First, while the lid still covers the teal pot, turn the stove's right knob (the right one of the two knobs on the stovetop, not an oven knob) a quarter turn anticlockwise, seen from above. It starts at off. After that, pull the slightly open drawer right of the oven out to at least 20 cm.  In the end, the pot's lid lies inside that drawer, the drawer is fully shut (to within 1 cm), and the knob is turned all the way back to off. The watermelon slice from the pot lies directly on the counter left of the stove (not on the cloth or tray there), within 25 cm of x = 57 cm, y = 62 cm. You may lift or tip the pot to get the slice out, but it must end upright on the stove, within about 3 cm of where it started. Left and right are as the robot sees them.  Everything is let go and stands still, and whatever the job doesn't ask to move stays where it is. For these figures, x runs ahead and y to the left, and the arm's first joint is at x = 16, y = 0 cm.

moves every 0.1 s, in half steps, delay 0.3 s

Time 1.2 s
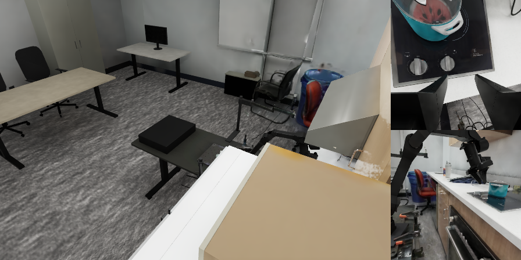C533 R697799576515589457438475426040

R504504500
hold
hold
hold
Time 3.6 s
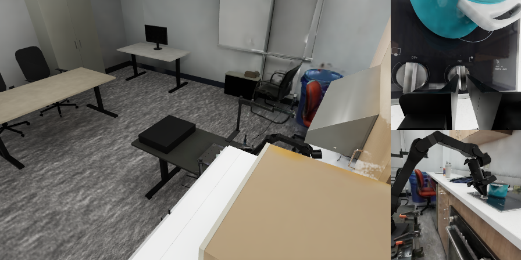C533 R704815573520590461458472414010

R501500502497420502491
R501500502497420502491
R501500502497422502491
R501500502497426502491
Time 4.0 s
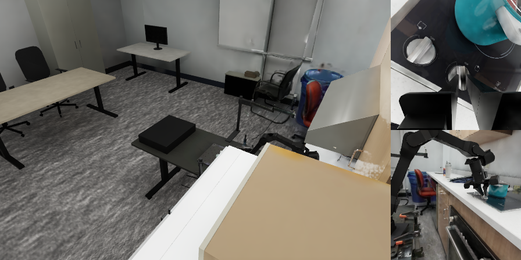C533 R703815573537590476508471405009

R501502502497430502491
R501500502498446501491
R501500502498460501491
R501500502500472500491
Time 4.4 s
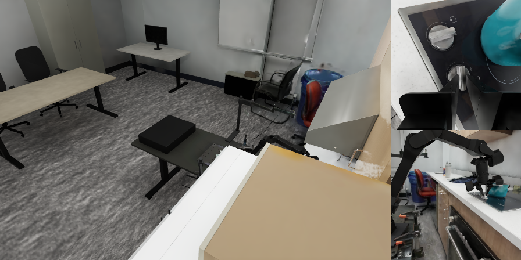C533 R703815573544590498555471422009

R501498502500476500491
R501500502500486500519
R503500501500496500519
R503500501500500500517
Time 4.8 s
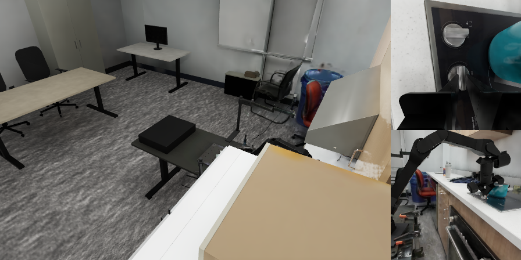C533 R703815573543590509574471440009

hold
hold
hold
hold
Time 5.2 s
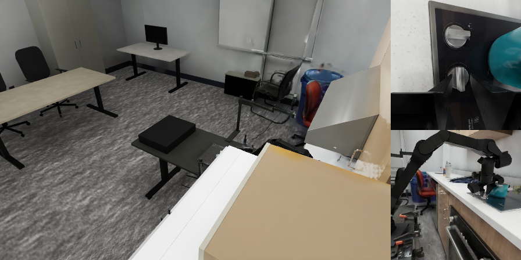C533 R704815573542590511577471443028

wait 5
R489480497
R478462495
R460462480502524499500
R447472467503544501500
R433488452504568500500
R426494444503578498500
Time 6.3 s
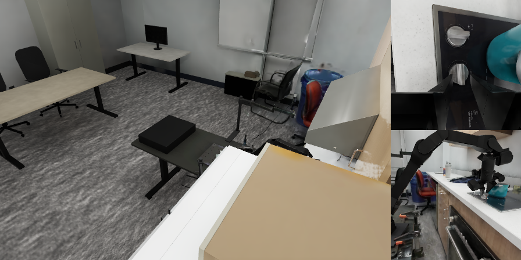C533 R701811573542590511576471441028

R423500444505584492500
R422500445504584488500
R423500447502582485500
R423502447502582480500
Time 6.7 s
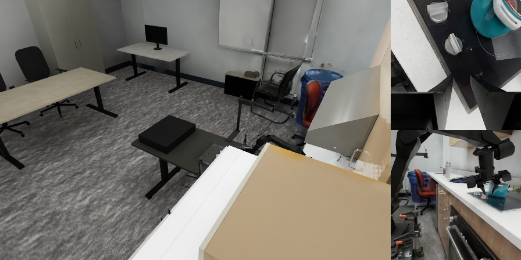C533 R687808563543590492541472413028

R424500448500580474504
R424502448500580469500
R422504449498578466500
R423504451499576463500
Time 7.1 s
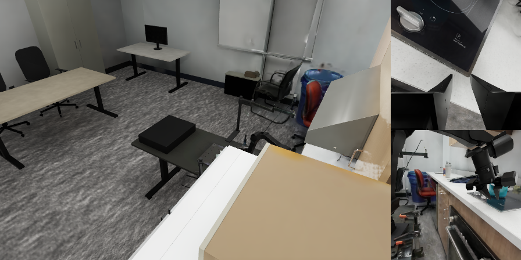C533 R672809552540586467484472405029

R423502451495574458500
R423504451494572456500
R423506451492570453500
R421506452490568450500
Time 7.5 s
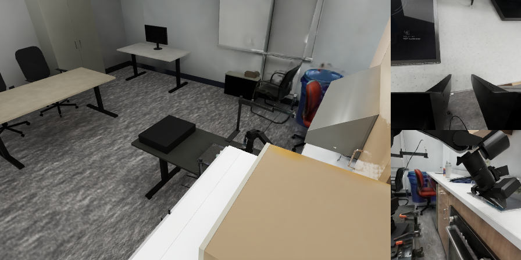C533 R657809542534576445431481430032

R422508454488564446500
R422510454485562446500
R421514452483560442506
R420520450482558440506
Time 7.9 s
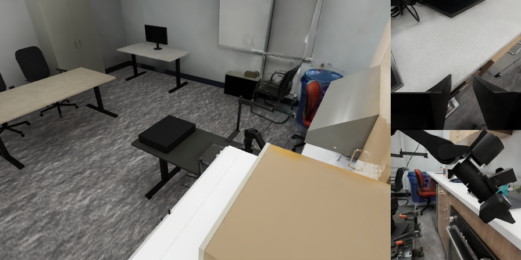C533 R642811532524563426404505473032

R424530448480554440500
R425536443477552439500
R430548435476546437500
R433556429475544436500
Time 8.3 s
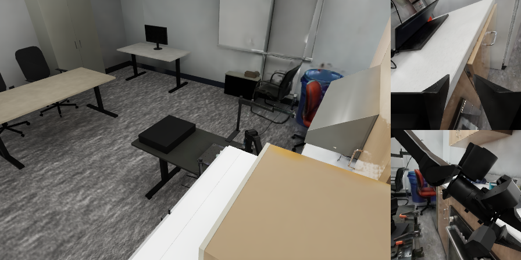C533 R626814522510546412410542511039

R437566424471536438500
R441566419469530442500
R440568413469520446504
R439564408469514446500
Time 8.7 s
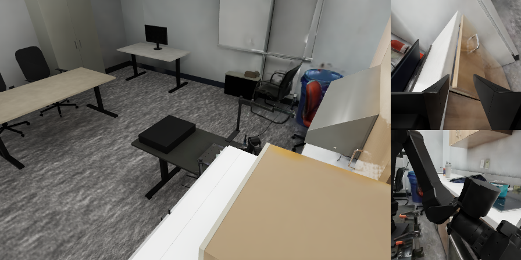C533 R613825508495529405443578527039

R445564414471508452500
R451558420469504458500
R466542441478500471500
R477528458484498482500
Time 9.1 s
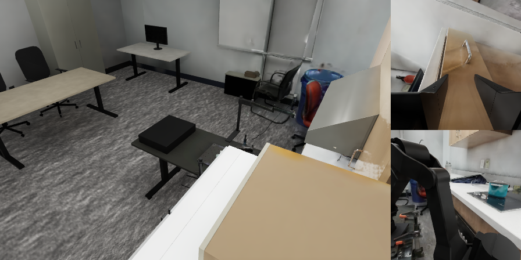C533 R600839490487513402481597515042

R490514480492498491500
R499504494
hold
hold
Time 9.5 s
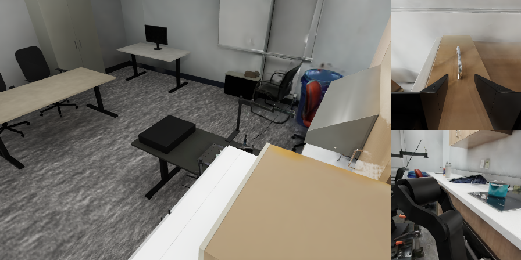C533 R594847480486502401499600502042

hold
R495498477
R490496457500502500500
R486492447498502501493
R486496450498502501493
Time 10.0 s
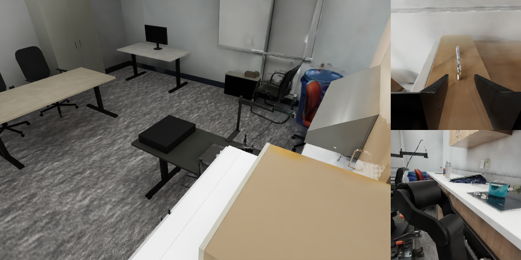C533 R594848479487501401501600501042

R488496458500500500491
R494496464
R496496479500500500467
R499500494500500500474
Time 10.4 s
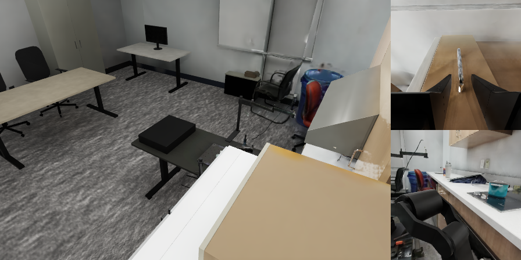C533 R592847469486500401500600500033

R500500500500500500483
R497478502496502500494
R498494504497500499494
R499500503500500500494
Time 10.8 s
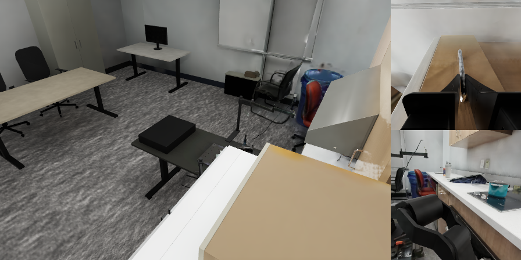C533 R591847465486501401500600501006

R484498512
R465500524
R443504537
R432502546
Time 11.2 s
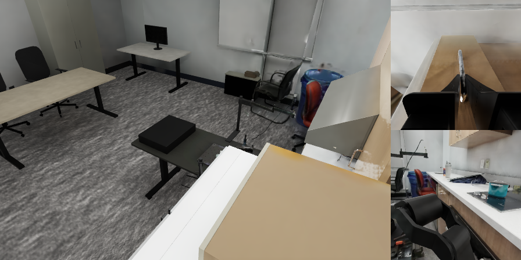C533 R590847466485501401500600501006

R425502550
R424500551499500503494
R425500550
R427502549
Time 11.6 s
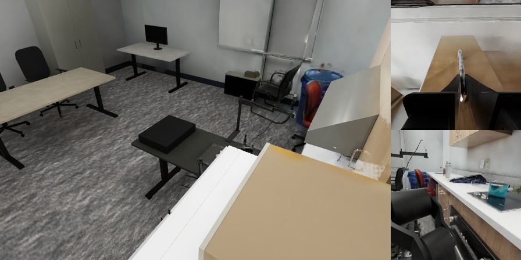C533 R578847474485501401500600501005

R425500550
R425500550
R425500550501500502495
R425502550
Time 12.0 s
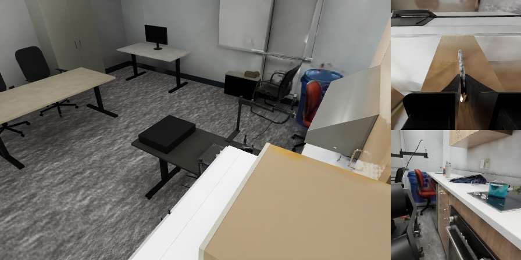C533 R563847483485501401500600501005

R439500542
R456498532
R479498515500498500525
R496498505500498500525
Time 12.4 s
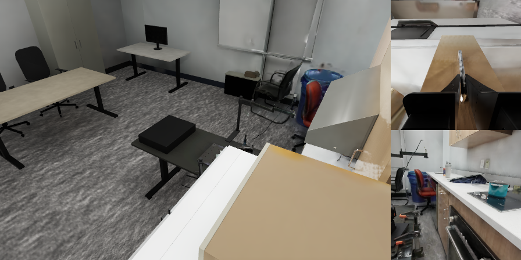C533 R548847493485501401500600501005

R504498500500498500521
R500496500
hold
hold
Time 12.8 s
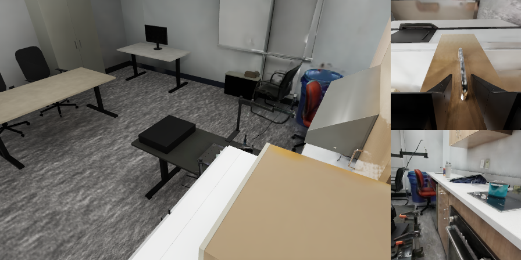C533 R545847496486500401500600500030

hold
hold
hold
hold
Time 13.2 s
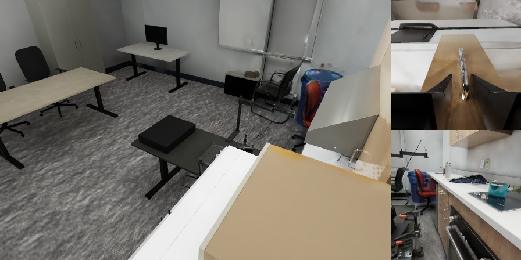C533 R544846496486500401500600500030

R503502520
R506504541
R514500562511500503500
R522494574519500505500
R532490583535498507500
R538486589543496509500
R545482592544494511500
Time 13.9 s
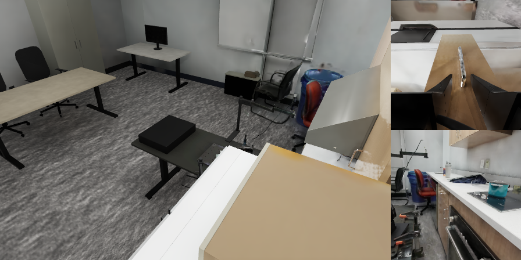C533 R546846505486505401500600505030

R550486596544492511500
R554484596541490513505
R561484596539486514505
R571484590535480516505
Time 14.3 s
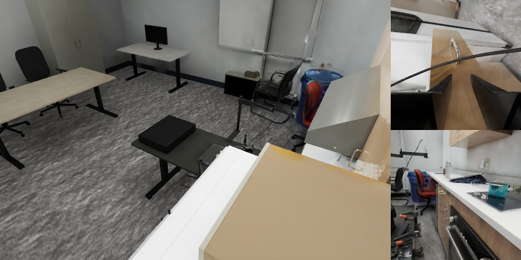C533 R554842523489531406493595532030

R579480583533476520500
R599476562528466527500
R613470543524458532500
R628466525517452536500
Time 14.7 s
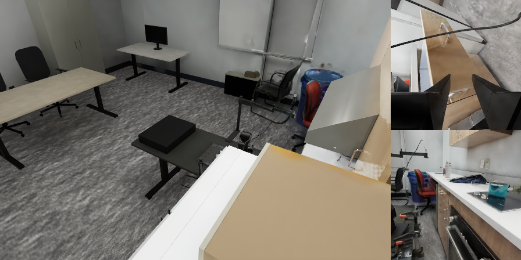C533 R567838542495553416478582553035

R633462515514448538500
R633460507507446538505
R632458506504444537505
R630458505500446535500
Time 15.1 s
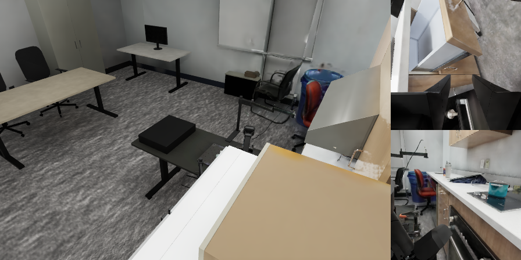C533 R590832550506566425445565552035

R628454506498448534500
R630456509495450531500
R628452510493452528500
R628454513494454525500
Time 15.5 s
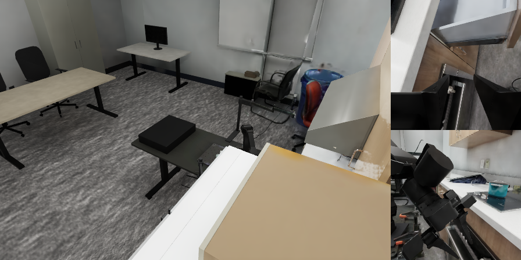C533 R617823552518570431415546525040

R626450514493458523500
R625450517491460520505
R624450518490462518505
R622450519491466515500
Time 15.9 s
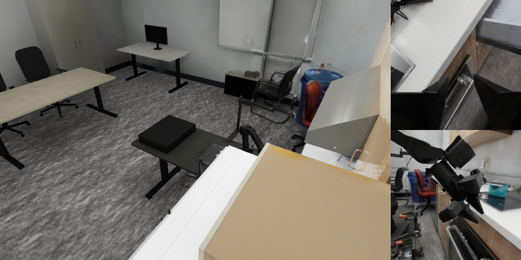C533 R642814554527572436405529492040

R623448521489468513500
R624450523488470512500
R625450524487472510500
R622452526488474507500
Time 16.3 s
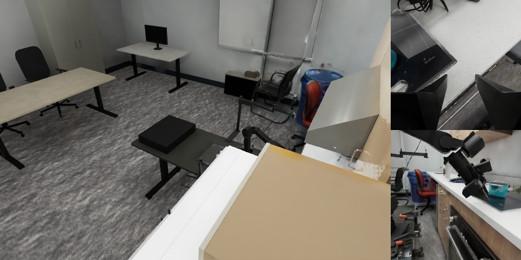C533 R667804558535571439407516466045

R620452527489476505500
R620456527488478503505
R621458529487480501505
R613464527487484498500
